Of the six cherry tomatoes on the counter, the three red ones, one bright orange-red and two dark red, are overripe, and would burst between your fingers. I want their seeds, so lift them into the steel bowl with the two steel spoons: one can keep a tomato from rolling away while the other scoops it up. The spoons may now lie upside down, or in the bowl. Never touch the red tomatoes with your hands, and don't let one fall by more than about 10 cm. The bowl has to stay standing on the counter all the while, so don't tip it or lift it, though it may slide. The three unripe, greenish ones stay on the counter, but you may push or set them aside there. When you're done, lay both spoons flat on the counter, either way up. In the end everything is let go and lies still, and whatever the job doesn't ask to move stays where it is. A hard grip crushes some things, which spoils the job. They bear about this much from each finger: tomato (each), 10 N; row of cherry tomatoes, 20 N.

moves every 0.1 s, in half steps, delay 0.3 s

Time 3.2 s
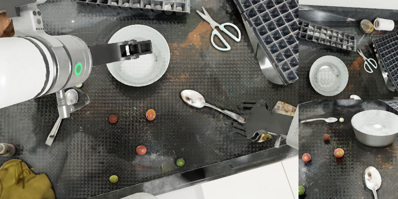C579 R551705284429564529537500593034e588644213 L495630295536585538592460503062e470532217

L504512497502496498500
L504512497
L504512497502500498500e477496507
L506510499e470496510
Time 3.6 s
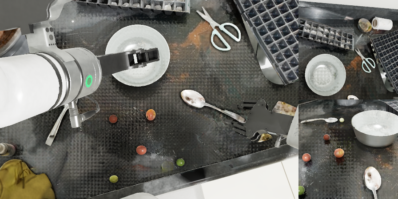C579 R551704285429564529537500593034e589643213 L498634295537584540591458503062e466531218

L502508498501498496500
L502508498
L500506498
hold
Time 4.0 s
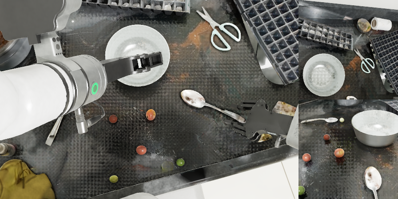C579 R551705284429564528537500593034e589643213 L499636294538583541590457502062e463531219

hold
hold
Le469496508
Le439496516
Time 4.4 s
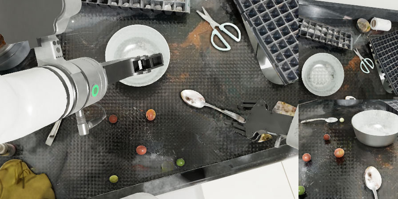C579 R551705284429564528537500593034e589643213 L499637294539582541590456503062e461531221

L495496505e429500519
L497496508e427504523
L504490513506500497500e422510524
L514480518509500493500
L522478517507500491500
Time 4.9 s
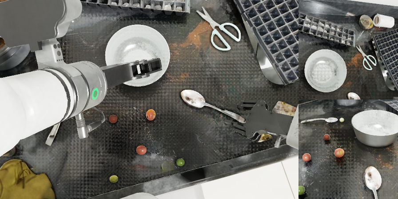C579 R551705284429564528537500593034e589643213 L497640291536585538591459504062e453531223

L524478515505498491500e456506513
L522478515505498491500e456506513
L524474517509500491500
L526472521509500489500
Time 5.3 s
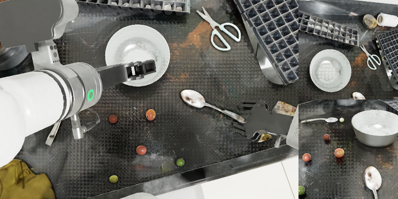C579 R551705284429564528537500593034e589643213 L496640292535585539592460504062e449531224

L528474518507500489500
L516482514505500493500
L511488507505500495500
L505492505
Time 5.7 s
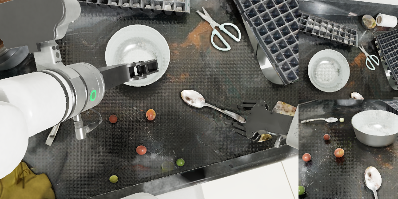C579 R551705284429564528537500593034e589643213 L498639292536584540591459504062e446531225

hold
hold
hold
hold
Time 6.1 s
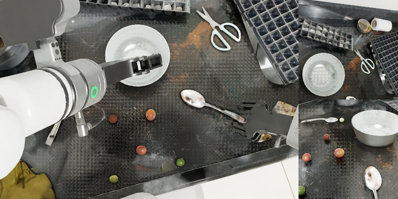C579 R551705284429564528537500593034e589643213 L499638294539582542590456503062e444532226

hold
hold
hold
L498504498e502500500
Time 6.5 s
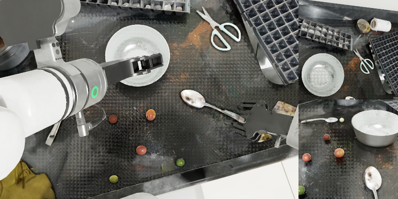C579 R551705284429564528537500593034e589643213 L499637294539582542590456503062e444532226

L499508496498500502500e506502503
L497516494496502503500e509504507
L495524491493504505500e513504512
L494532487491502505500e514506514
L494538483491504505500e516508516
L494540481491506505500e518510518
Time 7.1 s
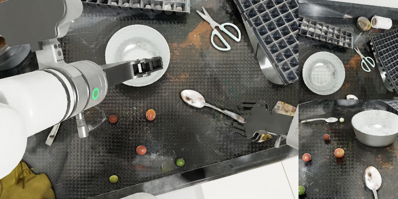C579 R551705284429564528537500593034e589643213 L499639293538583540590457502062e445532227

L492542481490506503500e522512521
L494544481490506503500e523514523
L496546483492504503500e525516523
L496546483492506503500e525518523
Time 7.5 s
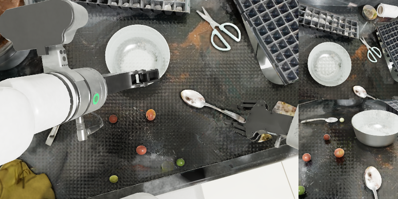C579 R551705284429564528537500593034e589643213 L498647289537587533592461500062e449534230

L496544485492504503500e525518525
L497542490496506503500e525520523
L497542496498506502500e525522523
L494540497498504502500e525522523
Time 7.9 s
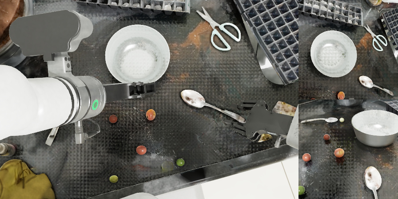C579 R551705284429564528537500593034e589643213 L497655286537589527593462498062e453537234

L494538501498504502500e524522521
L495534505500506502500e524522521
L493532509502504502500e522522519
L493530511504504502500e520520517
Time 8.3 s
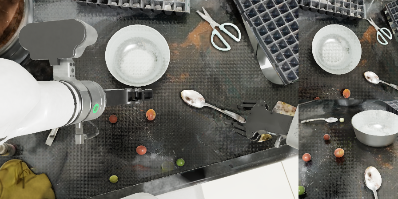C579 R551705284429564528537500593034e589643213 L496663286537590525593463494062e458541239

L490526513506502503500e518520514
L490522513506502503500e517518512
L491520509e513516510
L493518507502502502500e511514509
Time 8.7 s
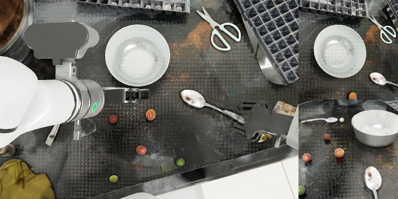C579 R551705284429564528537500593034e589643213 L495668288536589526593465489062e462545243

L495512507e507510507
L497506506502500502500e506506503
L498502504e504502501
hold
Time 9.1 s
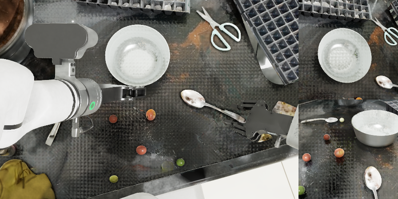C579 R551705284429564528537500593034e589643213 L493672290535589528594467487062e464548245

hold
hold
hold
R500502500 L490508497502502502500
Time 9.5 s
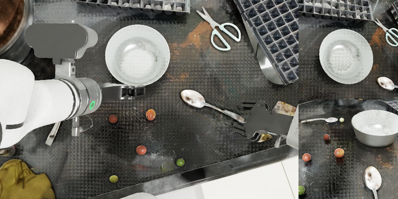C579 R551705284429564528537500593034e589643213 L493672291535589528594468487062e464548245

R500506502 L479516491504504502500
R499512504 L460530483505504507491
R499516506 L446538479505504509491
R499514506 L454534480503502506494
R497514506 L458536479503504504490
R497516508 L454540478505508507491
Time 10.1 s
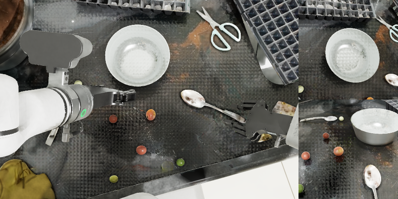C579 R552706285429564529537500593034e589643214 L487676289532589531594473480057e463550247

R497516506 L453542476505506509494
R499516506 L455542476505506507490
R499518506 L449546473505506509491
R498514504 L457540476503504506494
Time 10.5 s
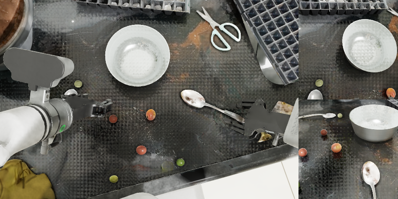C579 R552709286429564529537500593034e589644216 L477683286529590534594479474046e467557251

R496512501 L459540477503506506493
R496514501 L452544478505508509494
R498512502 L461540477503504506500
R498508502 L463540477503504504500
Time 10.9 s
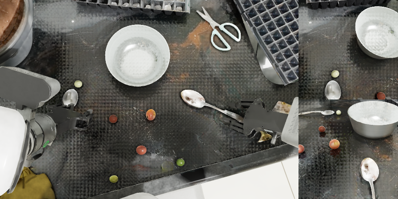C579 R552712287429564529537500593034e589644217 L467691283526589537594486468037e468568255

R498506502 L458542479505506507500
R496504499 L462540479503504506500
R496502499 L472534484501504504500
L477530489504504502500
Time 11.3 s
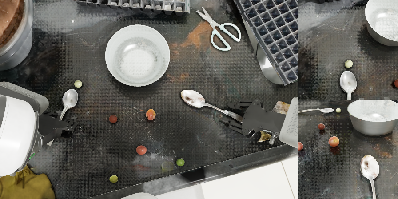C579 R552714287429564529537500593034e588645218 L458698279522589540593493463032e466580259

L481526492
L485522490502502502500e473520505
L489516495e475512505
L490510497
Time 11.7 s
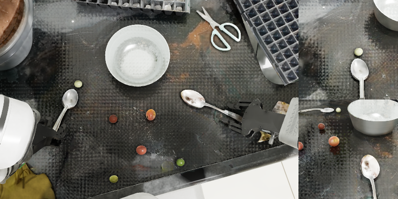C579 R552715287429564529537500593034e588645218 L452705277521589541592497460032e462589261

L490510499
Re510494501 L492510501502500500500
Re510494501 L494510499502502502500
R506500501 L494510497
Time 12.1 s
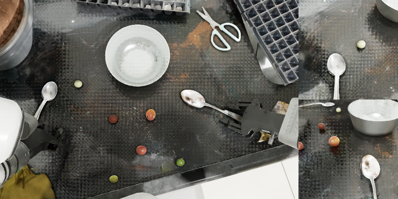C579 R552715287429564528537500593034e588645218 L450708275520589542591499459032e459593262

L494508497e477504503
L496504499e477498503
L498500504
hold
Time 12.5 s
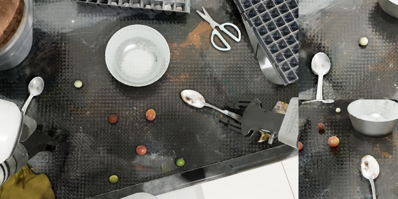C579 R552715287429564529537500593034e589644218 L449710275519589542591500458032e457595262

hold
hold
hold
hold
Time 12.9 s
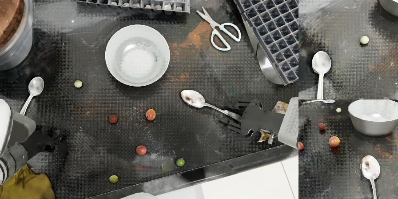C579 R551715287429564528537500593034e589644218 L448710275519589542591500458032e455594262

hold
L492498503499494504500
L483496506497488506500
L466492512495482509500
L453490518492478513500
L444490525492478515500
L444492529494480513500
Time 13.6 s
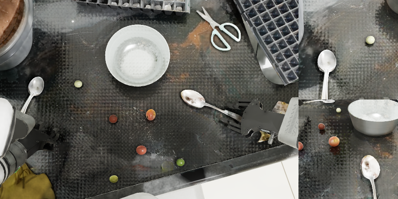C579 R551715287429564528537500593034e589644218 L446710276514590542593502464032e457592262

L465494520497488508500
L472500515497492506500
L468506514497492506500
L470506514499492504500
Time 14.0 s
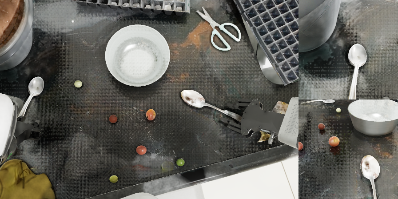C579 R551715287429564528537500593034e589644218 L435709279500593538597509478032e459586262

L479512507
L483516506498496502500
L485518504
L492512503
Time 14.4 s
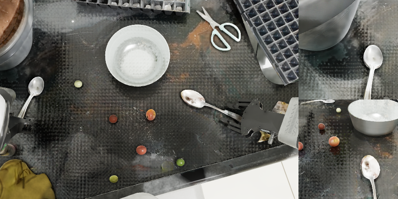C579 R551715287429564528537500593034e589644218 L430710282496593537598511483032e457585262

L496512498
L496512498
L498514498
L498510500
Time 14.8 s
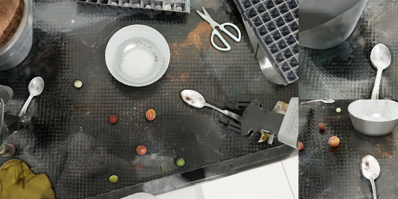C579 R551715287429564528537500593034e589644218 L428712283495593536598512485032e455587262

L500510500
L498510500
L498508498
L498504498
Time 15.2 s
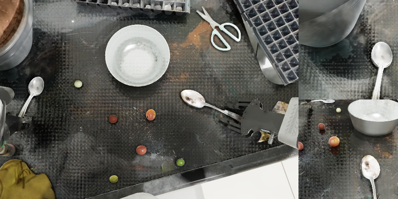C579 R551715287429564528537500593034e589644218 L428715283495593536598512485032e455589262

hold
hold
hold
R500502500 L498502500
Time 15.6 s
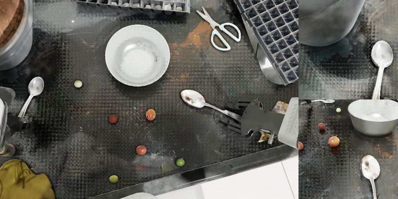C579 R551715287429564528537500593034e589644218 L428716283495593536598512485032e455590262

R500506500 L500504500
R500506502 L500506500
R500506502 L500508498
R498506502 L500508498
R498506502 L500506500
R498506502 L500506502
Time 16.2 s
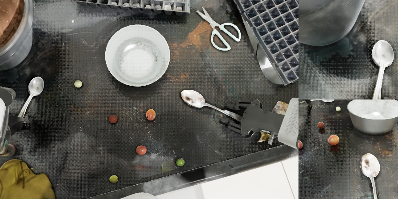C579 R552716287429564528537500593034e589644219 L427717283494593536598512485032e455591262

R500500500 L500500500
R500500500 L500500500
hold
L500498498
